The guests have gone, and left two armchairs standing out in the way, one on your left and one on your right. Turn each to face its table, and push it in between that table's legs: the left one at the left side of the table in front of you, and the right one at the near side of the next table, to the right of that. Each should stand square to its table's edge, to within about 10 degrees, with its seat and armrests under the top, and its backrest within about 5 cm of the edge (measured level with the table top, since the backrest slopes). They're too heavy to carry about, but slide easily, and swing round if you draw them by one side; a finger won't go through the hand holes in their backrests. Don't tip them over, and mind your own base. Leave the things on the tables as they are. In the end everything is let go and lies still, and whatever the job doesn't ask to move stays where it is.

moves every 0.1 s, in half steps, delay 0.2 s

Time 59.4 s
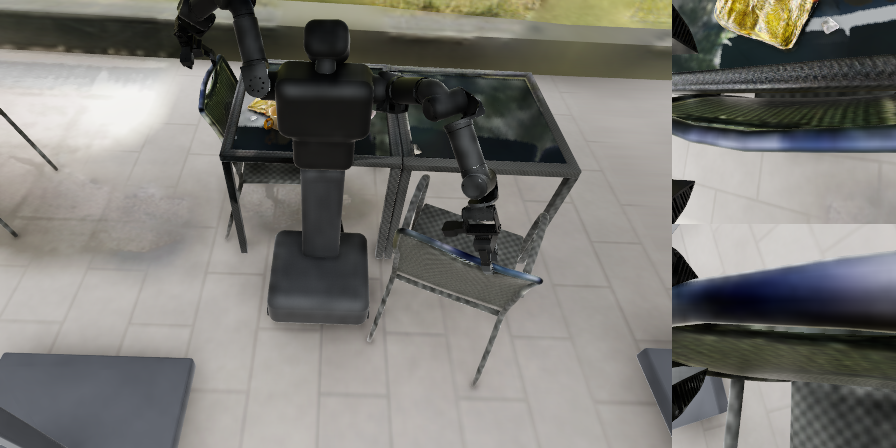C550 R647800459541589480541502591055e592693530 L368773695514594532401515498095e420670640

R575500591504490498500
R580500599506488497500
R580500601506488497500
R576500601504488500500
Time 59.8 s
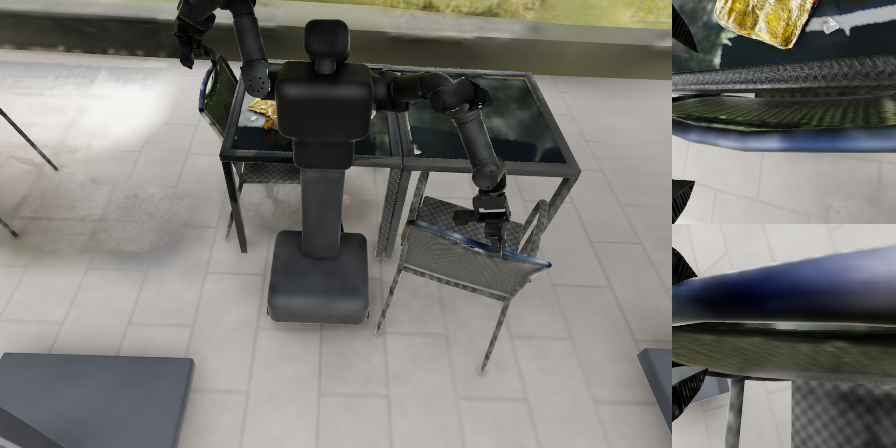C550 R659800474542589483536501593055e597689535 L368773695514594532401515498095e420670640

R572498603504488500500
R570498604504488498500
R571500606504490498500
R567500608506490499500
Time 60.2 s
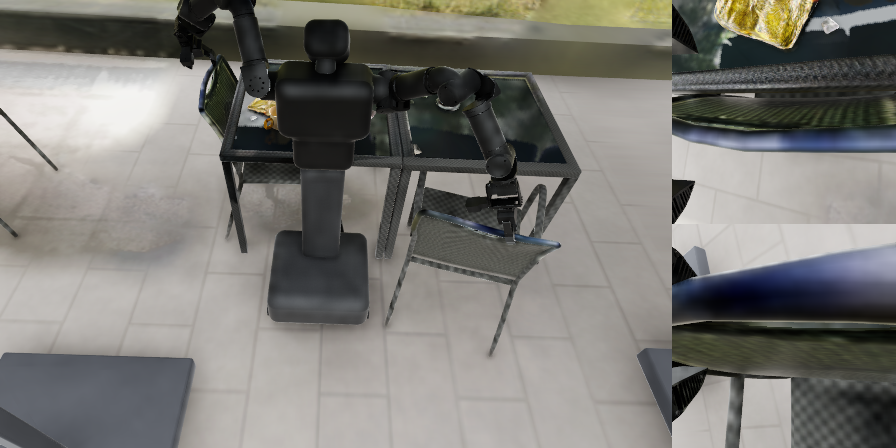C550 R673800492543590487529500596055e603686542 L368773695514594532401515498095e420670640

R563500612506488499500
R562500615506488499500
R558500615506488499500
R554500615504490500500
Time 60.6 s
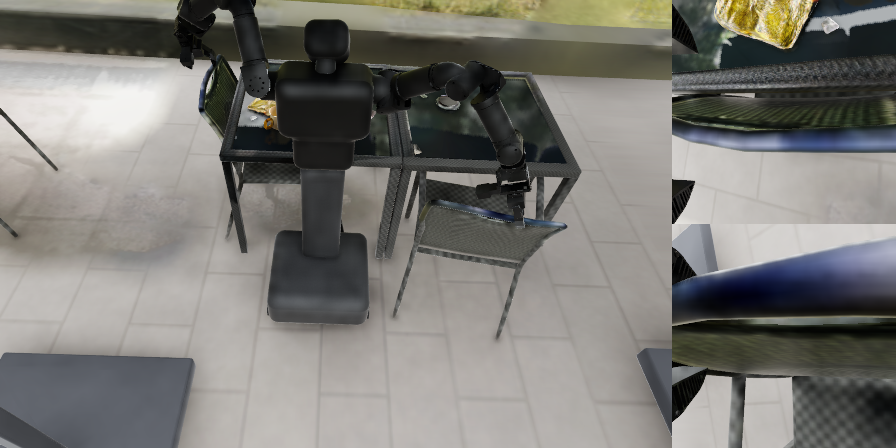C550 R685800512543590491523498597055e608685548 L368773695514594532401515498095e420670640

R550500618504490500500
R546500622506490499500
R542500622506490499500
R536502623506490499500
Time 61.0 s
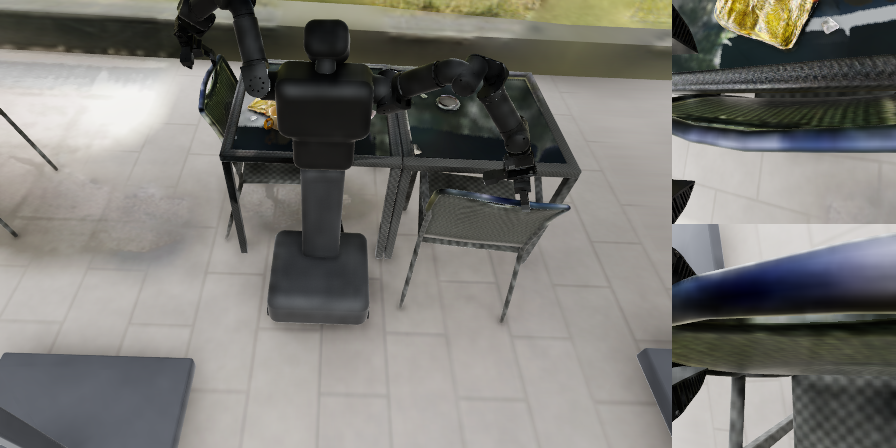C550 R695800532543590495517497598055e613684554 L368773695514594532401515498095e420670640

R534502625506490499500
R529500628506490499500
R525500628506490499500
R518500621506492501500e513510513
